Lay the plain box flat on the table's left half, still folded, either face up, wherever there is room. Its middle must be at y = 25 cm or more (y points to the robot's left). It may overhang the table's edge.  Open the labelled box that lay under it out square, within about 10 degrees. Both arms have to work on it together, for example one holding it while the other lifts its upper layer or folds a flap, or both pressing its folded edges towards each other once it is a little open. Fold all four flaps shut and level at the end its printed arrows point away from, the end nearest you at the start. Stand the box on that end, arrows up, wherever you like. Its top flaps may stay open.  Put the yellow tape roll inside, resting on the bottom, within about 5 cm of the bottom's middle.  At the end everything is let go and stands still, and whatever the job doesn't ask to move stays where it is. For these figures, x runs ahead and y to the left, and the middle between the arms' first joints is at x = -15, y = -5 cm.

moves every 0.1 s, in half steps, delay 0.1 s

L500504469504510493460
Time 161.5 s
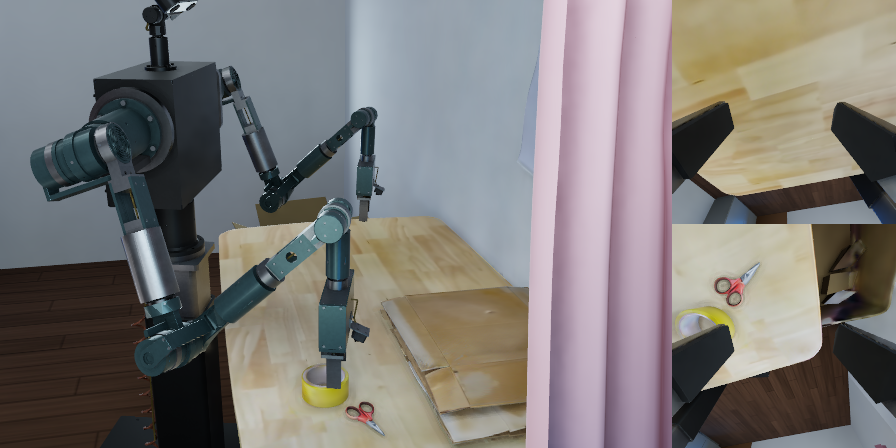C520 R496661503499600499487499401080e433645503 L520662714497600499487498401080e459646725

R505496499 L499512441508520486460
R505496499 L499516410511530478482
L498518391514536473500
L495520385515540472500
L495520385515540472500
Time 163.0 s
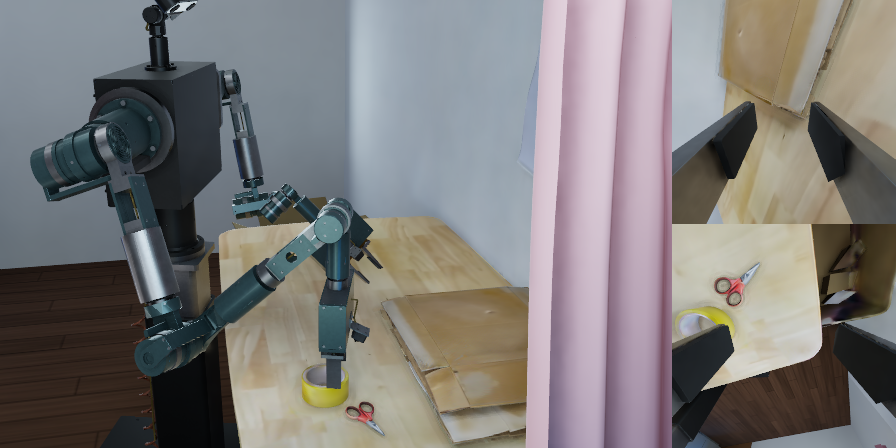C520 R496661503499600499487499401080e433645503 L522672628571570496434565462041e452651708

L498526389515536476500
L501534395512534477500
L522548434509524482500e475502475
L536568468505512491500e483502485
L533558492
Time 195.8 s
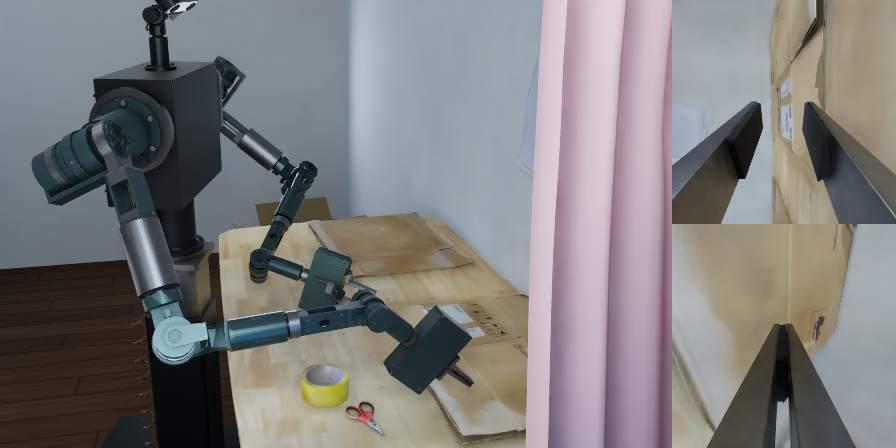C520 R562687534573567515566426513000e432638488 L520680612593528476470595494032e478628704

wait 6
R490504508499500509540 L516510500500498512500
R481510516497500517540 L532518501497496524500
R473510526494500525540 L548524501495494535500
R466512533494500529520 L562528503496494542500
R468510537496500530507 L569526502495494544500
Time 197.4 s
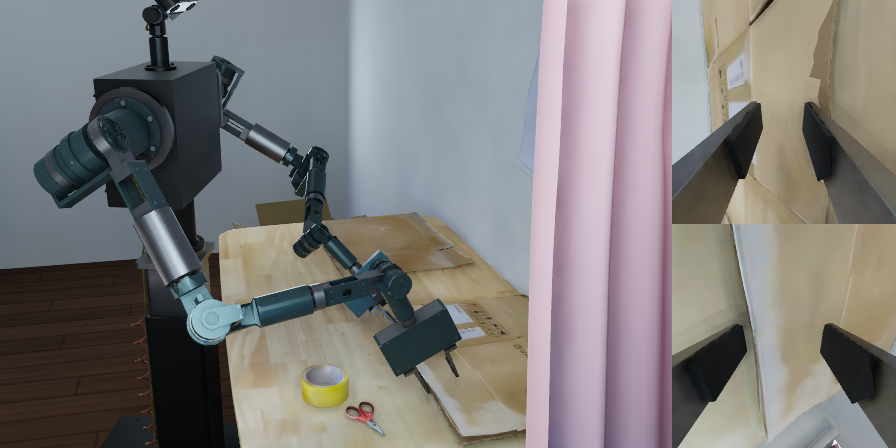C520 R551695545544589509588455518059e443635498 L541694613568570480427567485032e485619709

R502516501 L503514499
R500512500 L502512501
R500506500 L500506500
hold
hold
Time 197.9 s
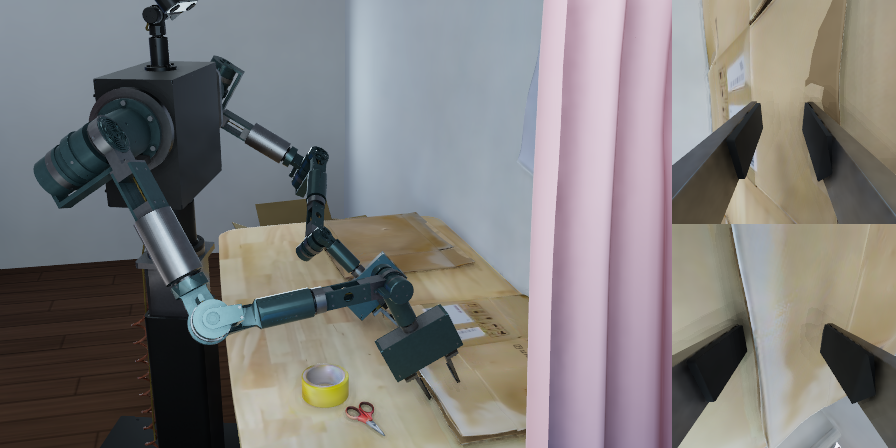C520 R551696545544589510587455517059e443635499 L542695612569569479428568486032e485619709

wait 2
L497504501
hold
R502500501
R506500501
R508500502
R508498502
hold
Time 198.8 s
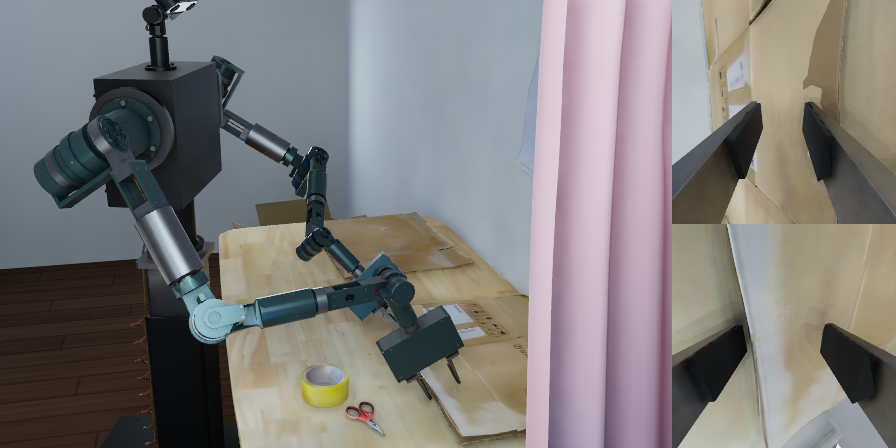C520 R552697545544589510588455517059e443635499 L542695612569569479428568486032e485619709

hold
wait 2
R500500500500500500495
R500500500500500500495
R500500500500500500495
R502500501501500498495
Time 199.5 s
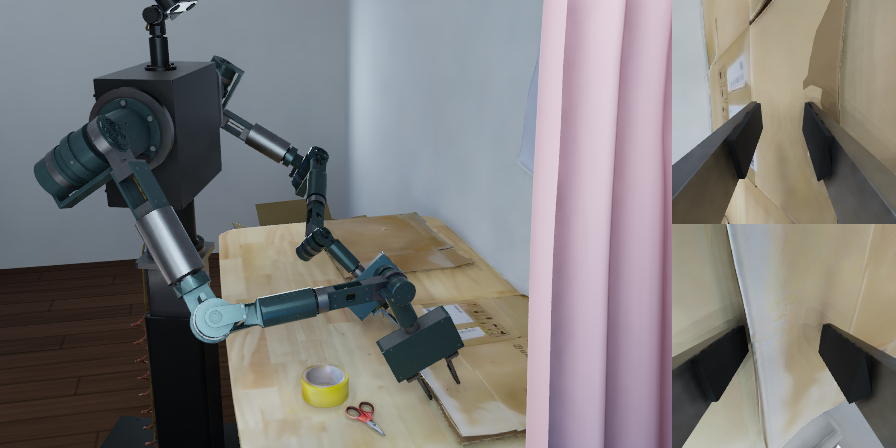C520 R552697545543590509588456518056e444635499 L542695612569569479428568486032e485619709

R502500501501500498495
R500500500500500500495
R502498501498500499495
R502498501498500499495
R502500501500500500495
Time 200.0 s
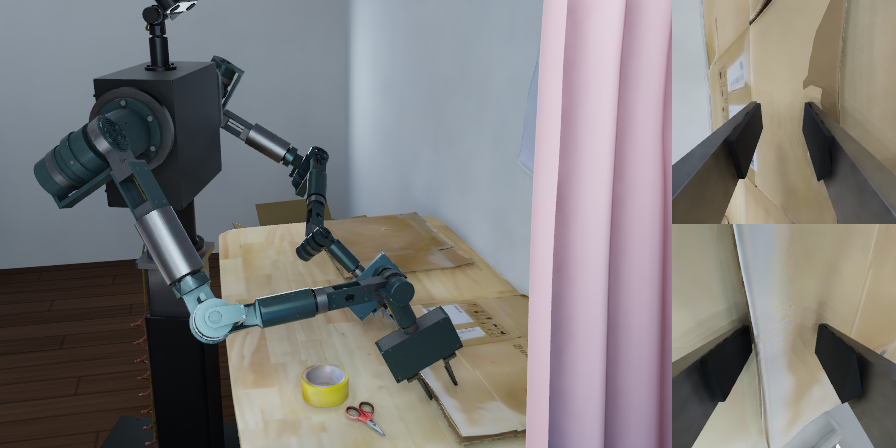C520 R551698545543590509588456518049e443635499 L542695612569569479428568486032e485619709

R502500501500500500495
R504498500501500498495
R502498501501500498495
R504496500501502498495
R501496498500500500495
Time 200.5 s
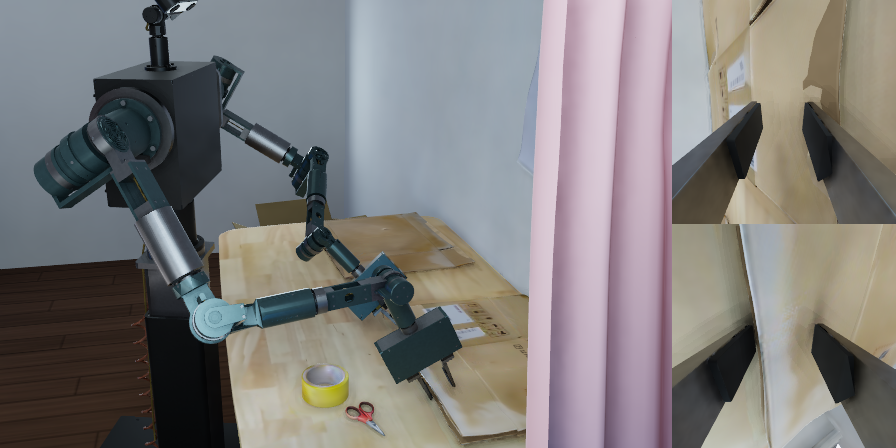C520 R551698545543590509588456518044e443635499 L542695612569569479428568486032e485619709

R505492499501502498495
R500498500501500498495
R500500500500500500495
R503500499500500500495
hold
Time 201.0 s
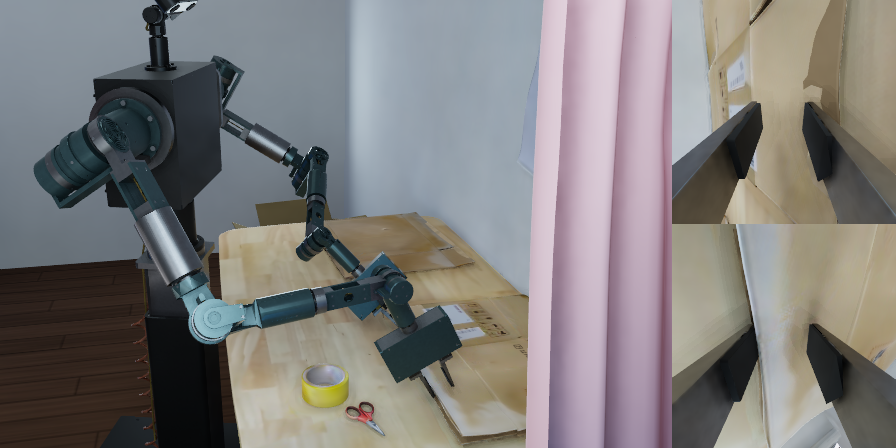C520 R551697545544590509588455518036e443635499 L542695612569569479428568486032e485619709

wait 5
R500498500
hold
R500498500
R500496500
R500492500
R502492501
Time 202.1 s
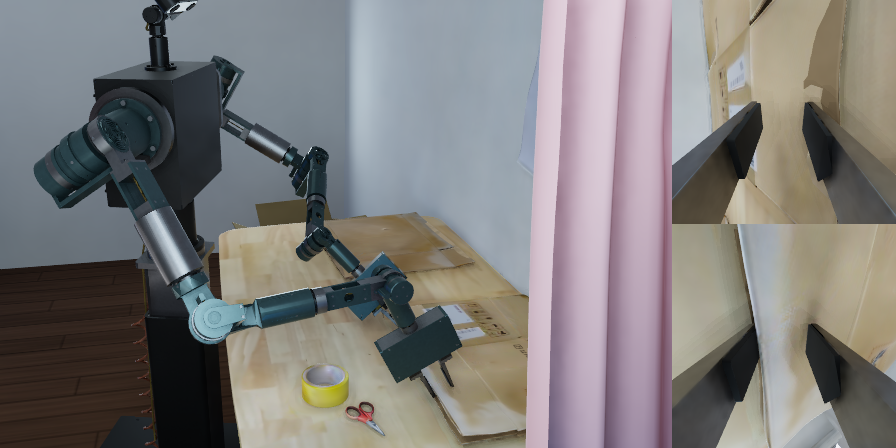C520 R551697545543590509588456518035e443635499 L542695612569569479428568486032e485619709

R502492501
R502490501
R503486502
R504484500
R504484500
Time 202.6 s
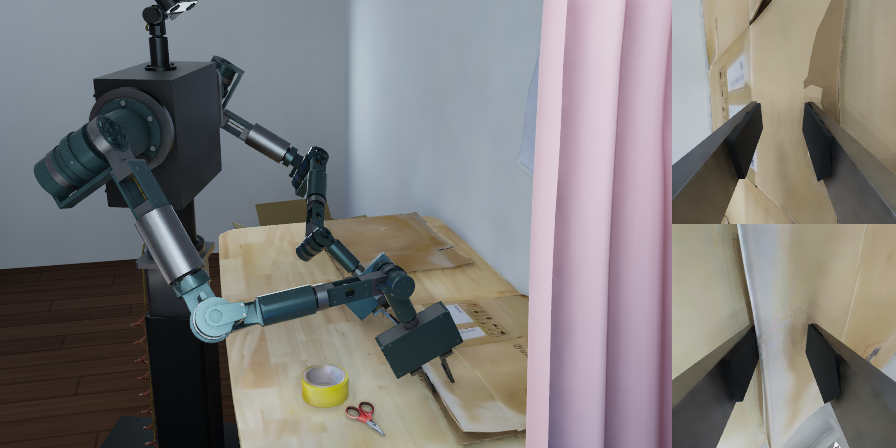C520 R551695545543590509588456518035e444634499 L542695612569569479428568486032e485619709

R506484501
R508480502
R506480501
R506482501
R508484502
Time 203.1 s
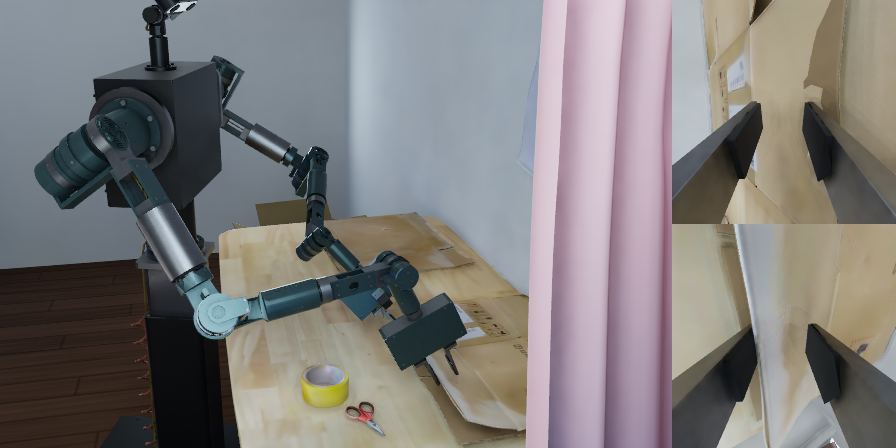C520 R553690545544589509588455518035e446633499 L542695612569569479428568486032e485619709

R503490502
hold
hold
hold
R502500497501502494500
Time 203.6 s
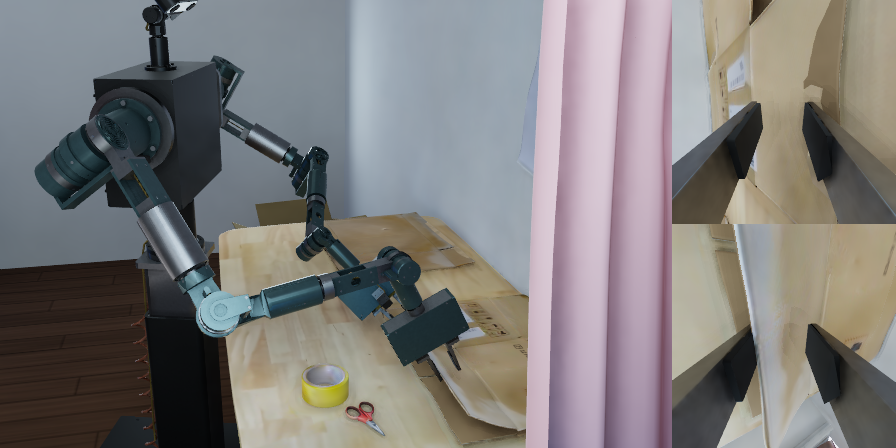C520 R554688545544589509587455518035e446632499 L542695612569569479428568486032e485619709

R504500493504502486500
R504500493505500480500
R505502489504500474500
R510502480505500473500 L496486500
R512502472506500475500 L489470498
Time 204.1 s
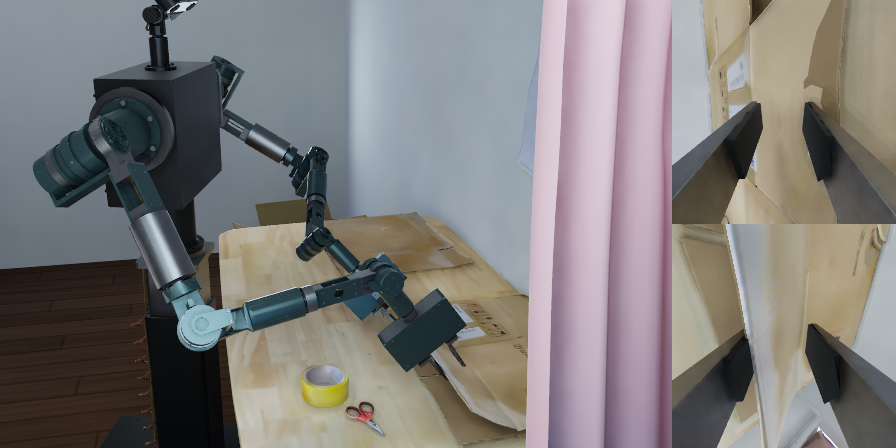C520 R557686544560579513577438516035e439636494 L541695612569569479428568486032e485619709

R516502463505502480500 L476460497502502489500
R520502460503502483500 L464454497502504478500
R515502467501500491500 L448464497504506467500
R510504476500500496500 L442476500506506459500
R506502487 L439482500504506458500
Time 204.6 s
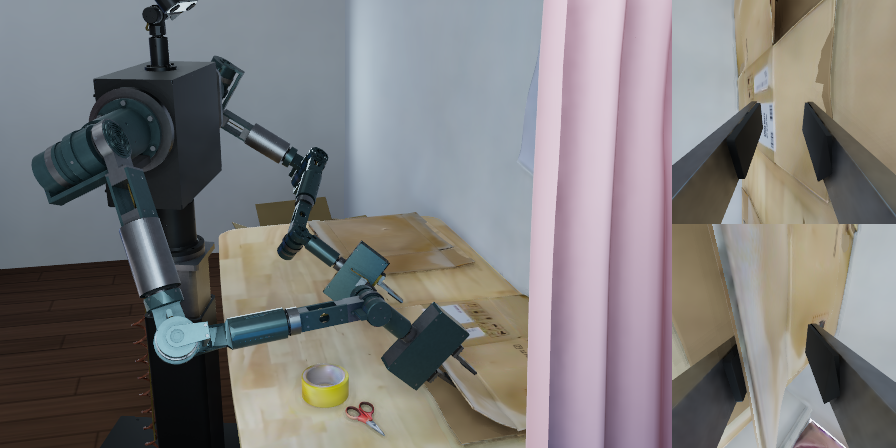C520 R562686536572568515566426513035e432638489 L533685613581554479443581489032e484620709

R500502496 L437482496506508459500e480518467
L452486499505506468500e485510470
L464492497503504476500
L482496498503502488500
L492502498
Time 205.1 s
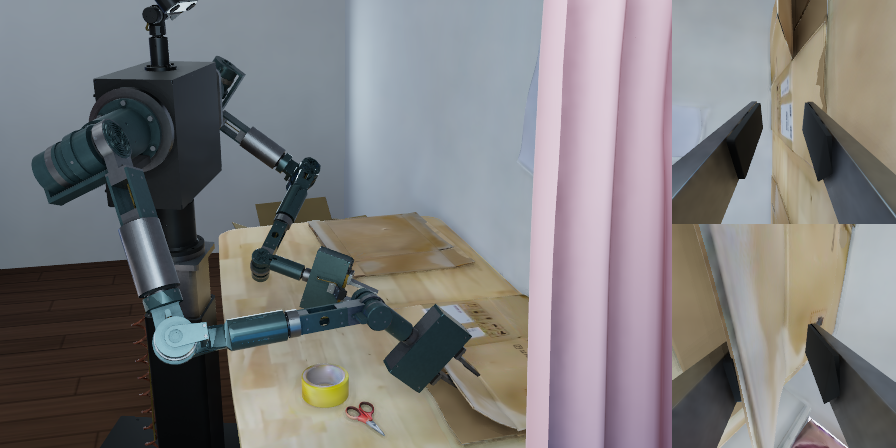C520 R562686535573567515566426513035e431638488 L519681612593528477470595495032e480625702

hold
hold
R500500500500500500465
R499500502500500500465
R500500500500500500488
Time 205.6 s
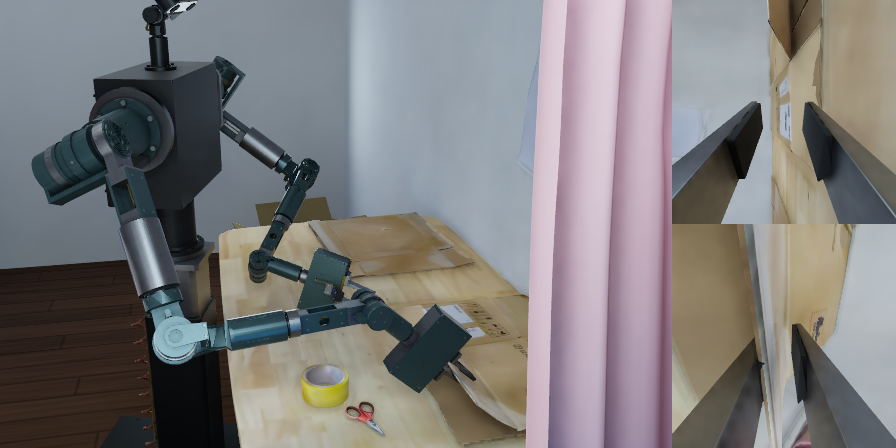C520 R562686535573567515566426513007e431638488 L519681612593528477470595495032e479626702

hold
hold
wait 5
R496486502 L507496485
R494472506 L513494471499500497500
R492458509 L516490458500500496500
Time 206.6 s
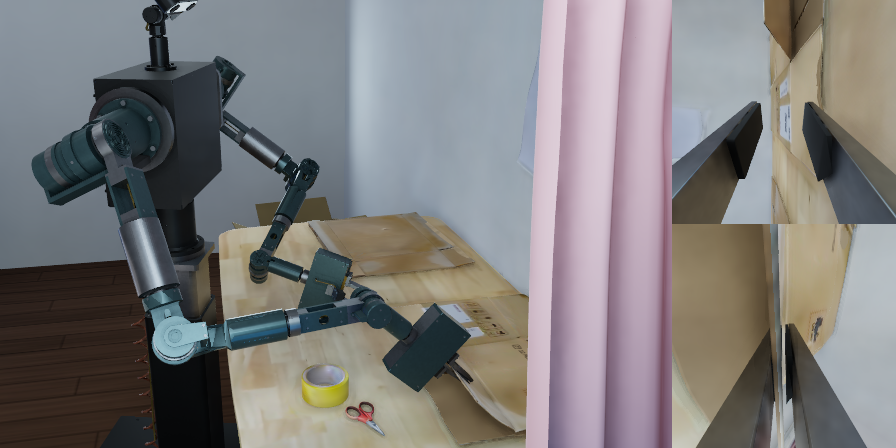C520 R561685535572568515566427514002e431638488 L521680609593527477471595495032e478625699

R491448511 L519490450500500496500
R490446520 L522486445500502496500
R490446524 L523486446501500494500
R487454544 L521486447500500493500
R484462561 L518488448
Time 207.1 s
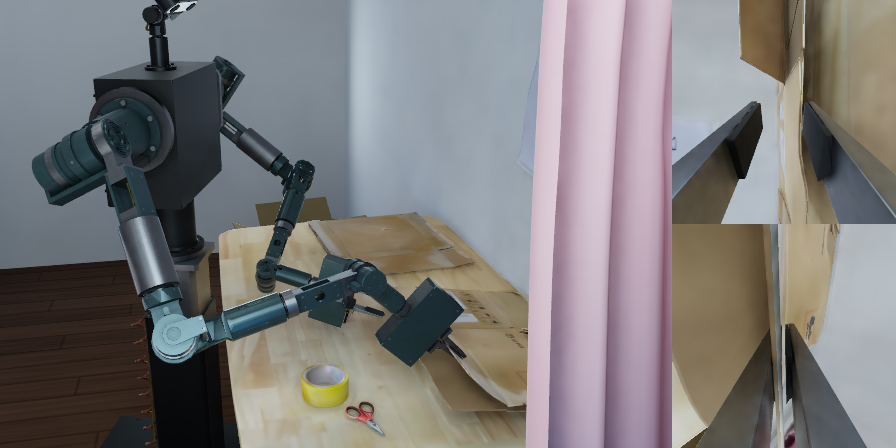C520 R558673539572568514567427514002e432637487 L526677597594523477475597495032e476624689

R487472555 L516490458502500497500
R492482540 L511492467
R495492520 L506496483e486508489
R500496507 Le492510502
hold
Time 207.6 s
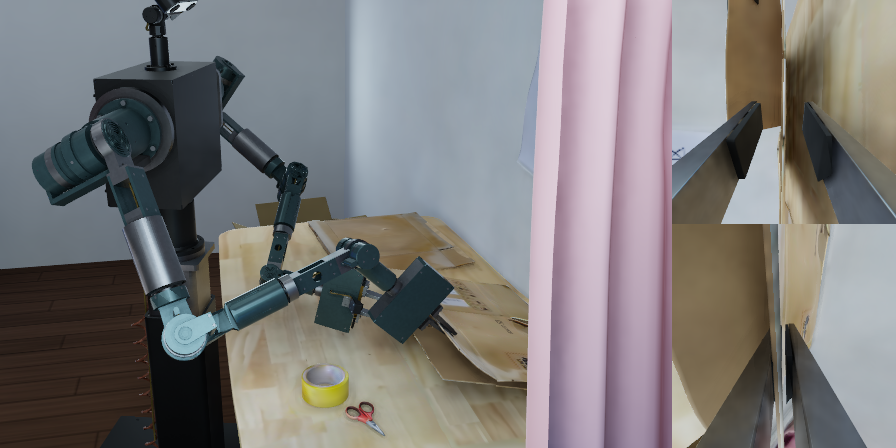C520 R555668549572568514566427514002e434638491 L529675588595521476477597496032e472623681

hold
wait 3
L516504496
L533508492
L548508490
L559510487
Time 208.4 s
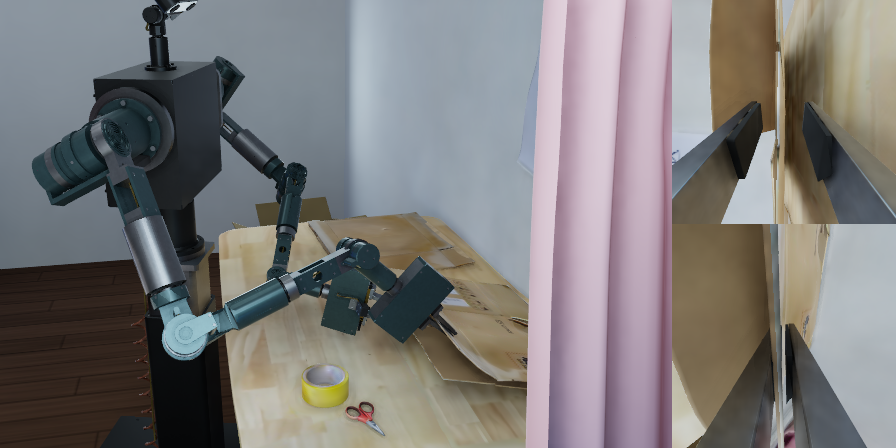C520 R556668549572568514566427514002e434638492 L536677587595522476476597497032e471623680

L548508490
L533504492
L518502494
L504500500
L500500500
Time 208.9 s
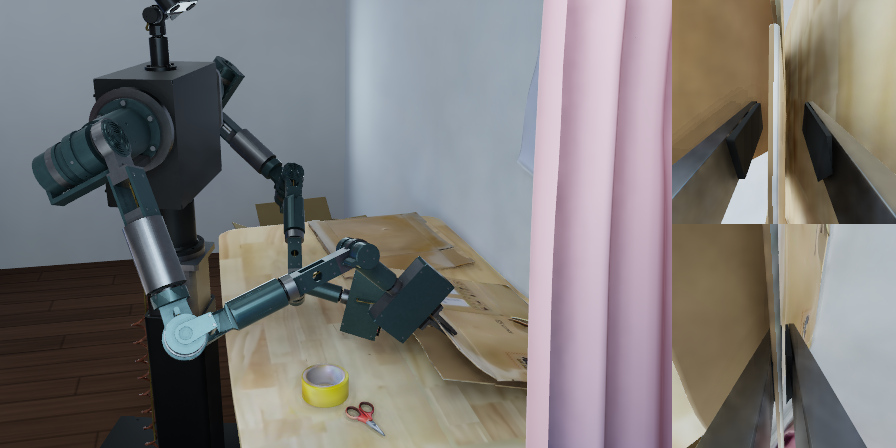C520 R556668549572568514566427514002e434638492 L544678585595521477477597497032e470622677

hold
L498500499498500499468
L500500500498500499468
L500500500500500500490
hold
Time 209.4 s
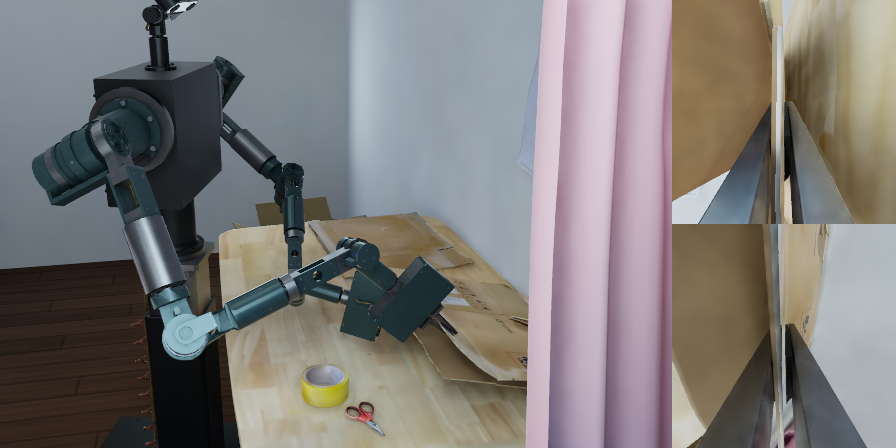C520 R556667549572568514566426514002e434638492 L544679585595522477477597497002e470622677

hold
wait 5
R494486499 L493500500500502500499
R488470500500504500499 L487500499500504500499
R482452503500506500499 L479502499500506500499
R477436507500508500499 L471502498500508500499
